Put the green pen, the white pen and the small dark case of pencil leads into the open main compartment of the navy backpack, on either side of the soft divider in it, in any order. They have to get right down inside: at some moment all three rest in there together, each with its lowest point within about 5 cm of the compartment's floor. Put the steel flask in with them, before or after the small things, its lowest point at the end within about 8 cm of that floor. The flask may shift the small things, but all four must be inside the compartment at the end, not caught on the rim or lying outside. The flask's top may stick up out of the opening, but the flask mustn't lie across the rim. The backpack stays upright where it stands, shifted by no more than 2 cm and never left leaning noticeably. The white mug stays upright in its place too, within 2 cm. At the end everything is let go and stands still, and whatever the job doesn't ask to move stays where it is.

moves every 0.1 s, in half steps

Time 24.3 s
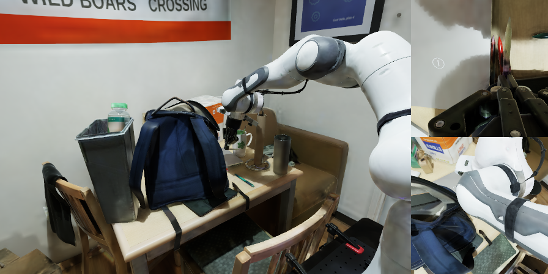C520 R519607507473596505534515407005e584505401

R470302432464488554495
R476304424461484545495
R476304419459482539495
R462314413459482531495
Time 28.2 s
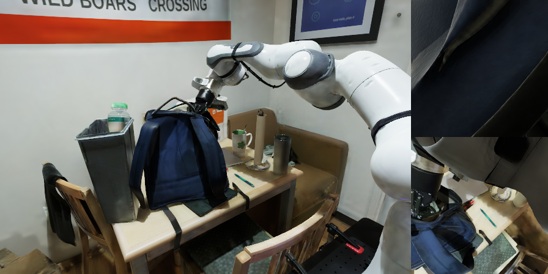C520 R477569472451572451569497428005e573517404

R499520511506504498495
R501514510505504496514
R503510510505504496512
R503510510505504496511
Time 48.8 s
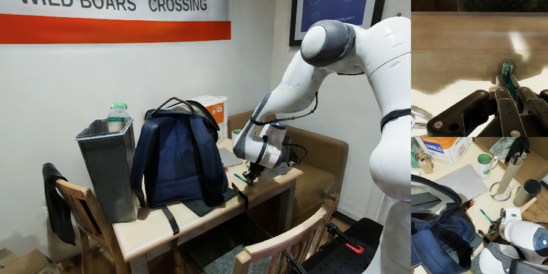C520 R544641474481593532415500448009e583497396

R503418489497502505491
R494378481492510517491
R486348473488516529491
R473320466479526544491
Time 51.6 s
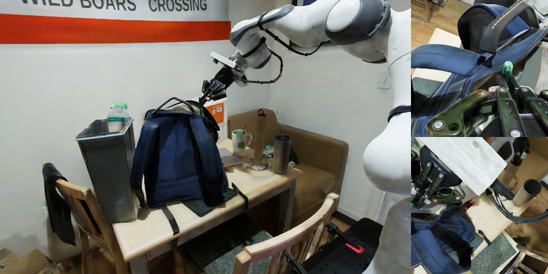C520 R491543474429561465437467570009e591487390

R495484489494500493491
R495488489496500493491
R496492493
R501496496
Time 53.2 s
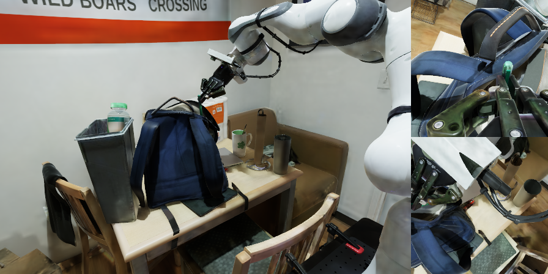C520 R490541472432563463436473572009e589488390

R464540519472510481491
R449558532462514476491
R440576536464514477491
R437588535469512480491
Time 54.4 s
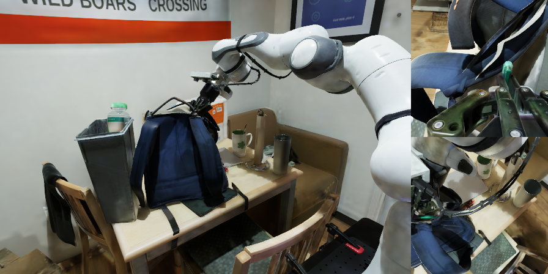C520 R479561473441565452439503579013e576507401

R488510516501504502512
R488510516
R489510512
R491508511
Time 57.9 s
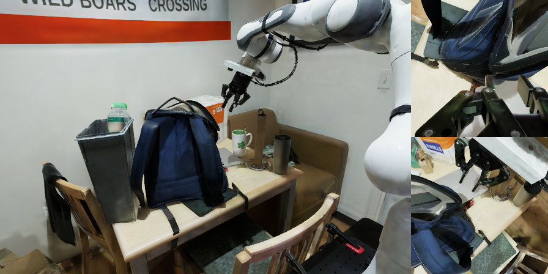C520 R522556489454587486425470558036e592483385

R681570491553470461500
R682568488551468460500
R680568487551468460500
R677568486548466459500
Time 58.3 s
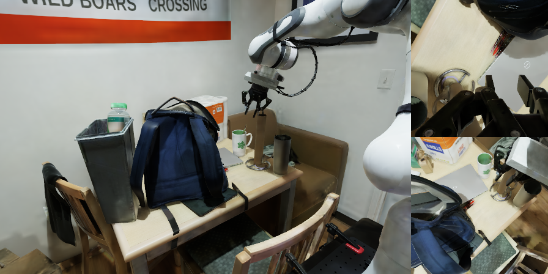C520 R546564494470595505414471543036e595476377

R677568484548466457500
R672566481544466458500
R667564478542464458500
R650558477537466462500
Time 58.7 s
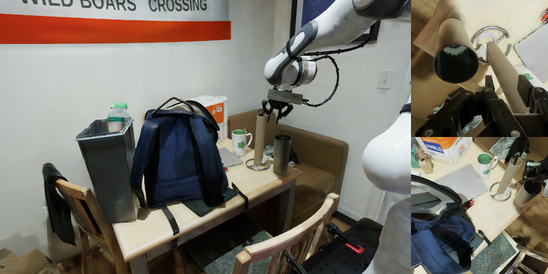C520 R576575498491595529404484523036e598472370

R634554475533468463500
R606554477526472469500
R581554478522476475500
R549552482514480483500
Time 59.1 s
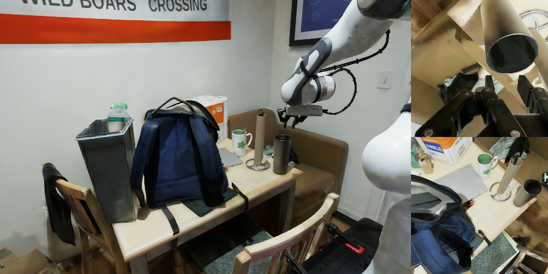C520 R595582498502590543401496512036e600471369

R526554488507484488500
R505542490502488493500
R496528493499490496500
R489518491499492498500
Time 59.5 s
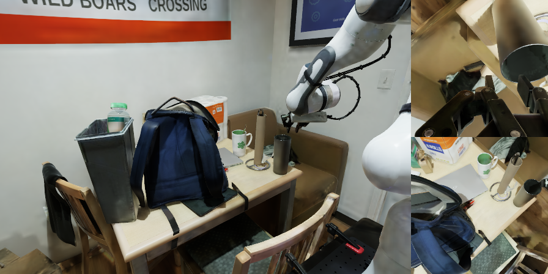C520 R598587498503589546400499509036e601472371

R489510491499494496500
R491510490497494497500
R491510490498494499500
R493510490
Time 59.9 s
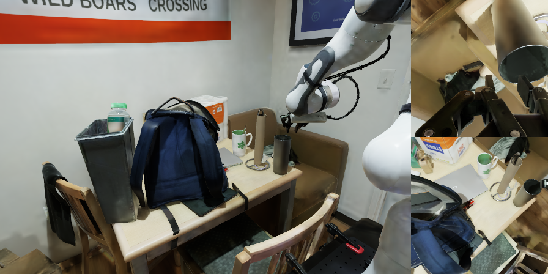C520 R597587498503589546400500507036e601473372

R495508491
R496506493
R497502497
hold
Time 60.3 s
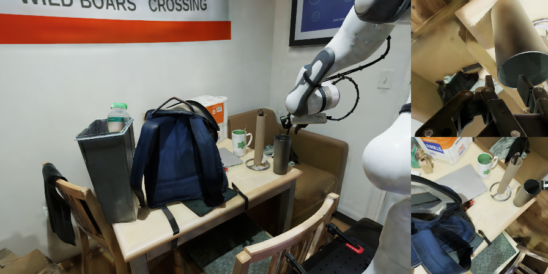C520 R597588497503589545400500506036e601473372

hold
hold
hold
hold
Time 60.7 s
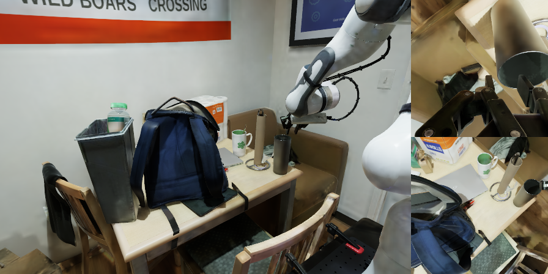C520 R597588497502589545400500506036e601473372

hold
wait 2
R503506503
R509514508
R508528512
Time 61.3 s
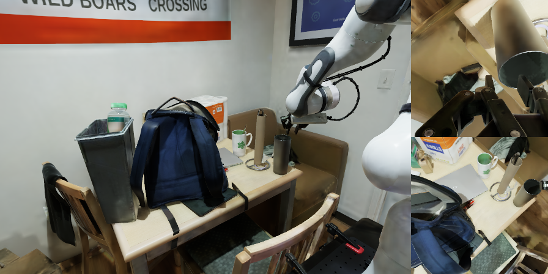C520 R597588497502589545400500506036e601473372

R506542515
R504550520
R505554524
R505548526
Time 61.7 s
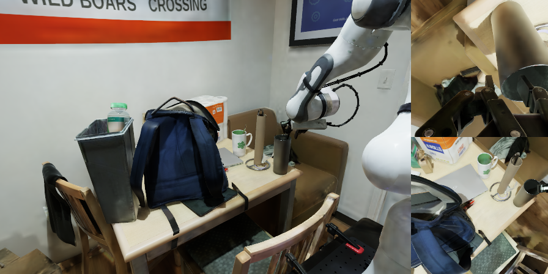C520 R597595497501589545400498506036e602475376

R504542528
R504530528
R503524526
R502514522
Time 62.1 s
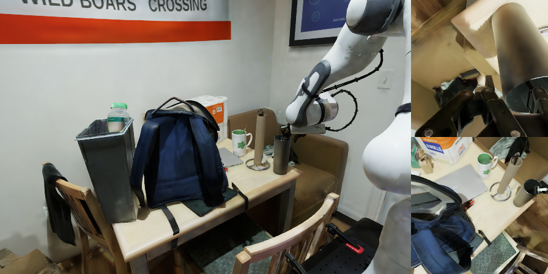C520 R598600498501590545400498506036e602478379

R504508520
R503504518501500496464
R503502516501500496464
R503502516501500496468
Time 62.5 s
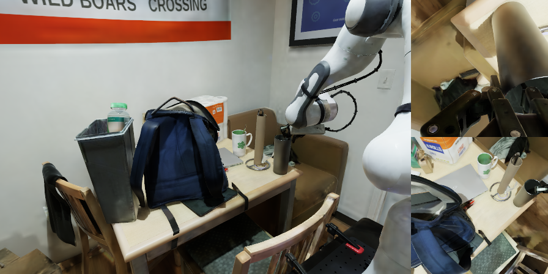C520 R597600499501589545400498505019e602478380

R505502515501500496477
R503504512501502496486
R502504508499502498491
R502504506500502500491
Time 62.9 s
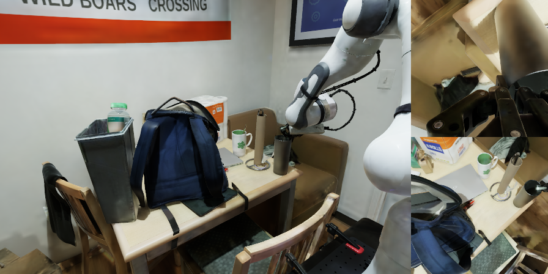C520 R598600501502589546400500505009e601479381

R501504504500502500491
R502504501
R500504500
R499504498
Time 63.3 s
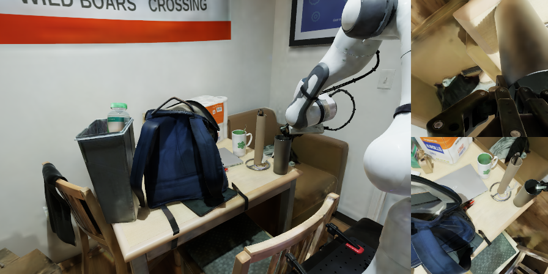C520 R598600501503589546400500506009e600479381

R499504498
R499504496
R499504498
R499504498
R499504498
R499492496
R499480496
R498456492
R497430488
R488392481498502501491
R482356474
R466322462498506501491
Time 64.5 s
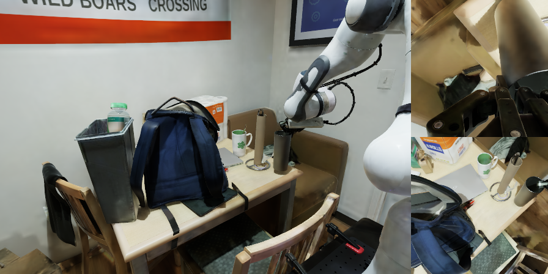C520 R597592501504590544400501508009e600475376

R452304451498508499491
R434300444498512499491
R418302441498516501491
R406310448499518502491
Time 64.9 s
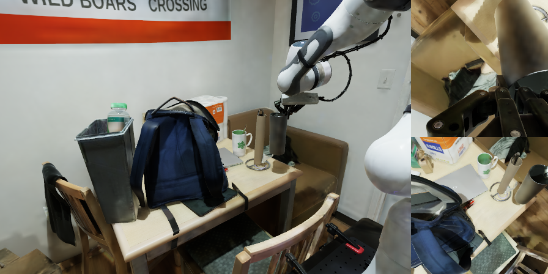C520 R587566496507591542401502514009e596468361

R400320456497518503491
R395328470497518503491
R391334482497520505491
R386340494499520504491
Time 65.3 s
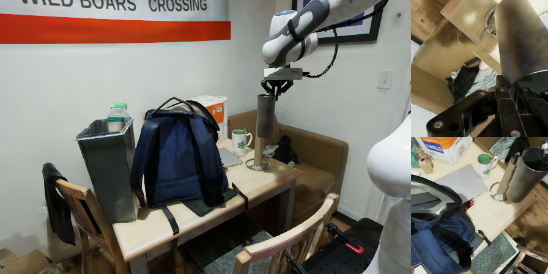C520 R571544493510592539403500524009e593465353

R382344501499520504491
R380348510497520505491
R375352520497520505491
R371358528498518507491
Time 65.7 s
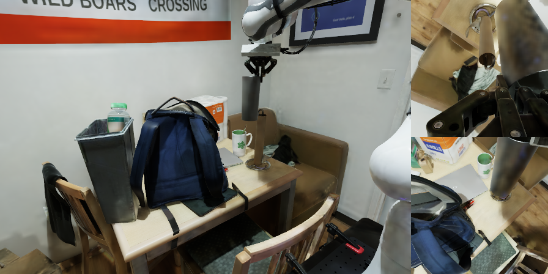C520 R555526492512592536406499533009e590465355

R365364531498518507491
R364380525500516506491
R361390518500514506491
R364416498502510506491
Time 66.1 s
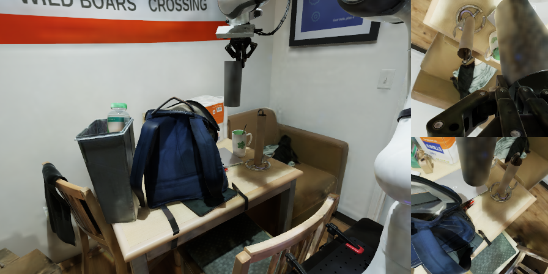C520 R534509494514593535410498543009e582472367

R367434481502506506491
R376460461
R385476448503498503491
R403488445
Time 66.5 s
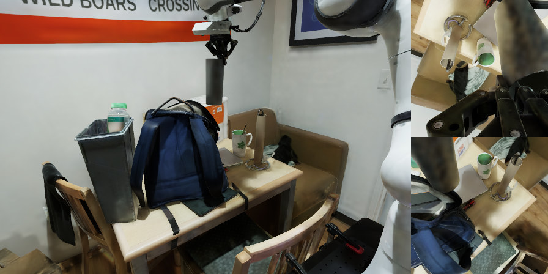C520 R514507490514593535411497545009e573477372

R421494444502494499491
R442496450502492499491
R454500457502490499491
R466500464502490499491
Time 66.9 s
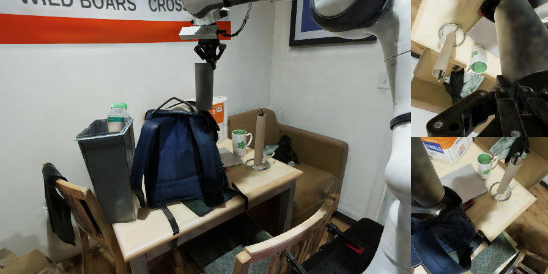C520 R504511484515592535410498543009e570478371

R470498469502492499491
R481490477502492501491
R488482481502494501491
R494476485503494503491
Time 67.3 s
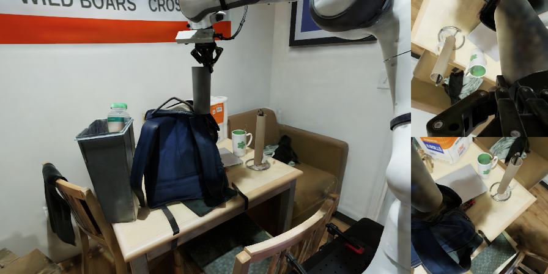C520 R502514482515592535409499542009e569478371

R496474487503494503491
R496474487503494503491
R496474487503494503491
R498474486503496503491
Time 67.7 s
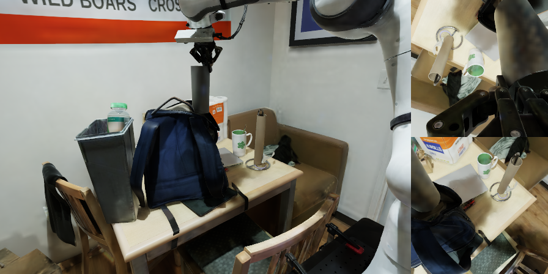C520 R501512482514592536409498541009e569477370

R503480489
R506488492
R507498496
R504504499
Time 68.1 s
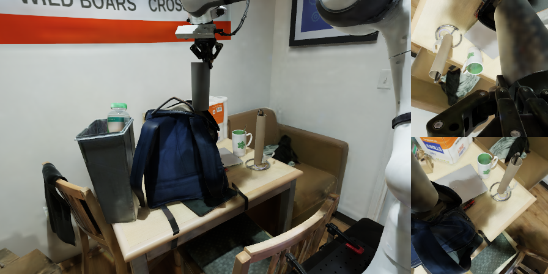C520 R501510481513592537409497541009e571476369

R500506500
R498504501
hold
hold
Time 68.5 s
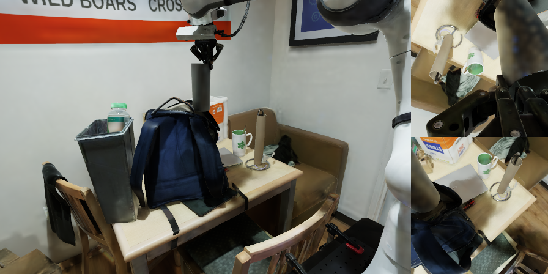C520 R502510481514592537408497540009e571476368

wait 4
R491504498498498499491
R485512498
R477524500494500495491
R471538502491500492491
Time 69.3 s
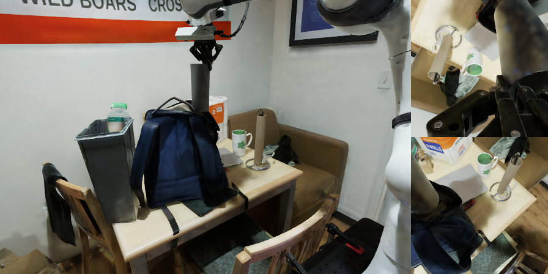C520 R500512480514592536408498539009e570476369

R466548506491500490491
R462552511490502488491
R463550515495502489491
R462550513497502488491
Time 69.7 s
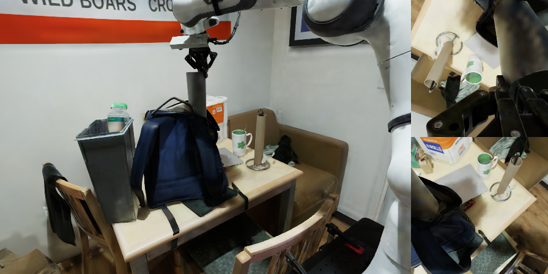C520 R496519480516593533407503538009e566480373

R467550510500502494491
R476550503503504497491
R485550498506506498491
R491552496506506498491
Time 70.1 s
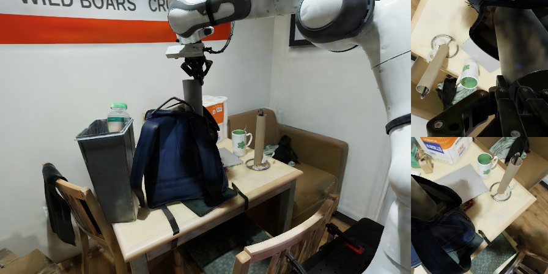C520 R492526481516593532407503537009e564483374

R496552493505506496491
R502552491505506496491
R504548491505506496491
R505542490505506496491
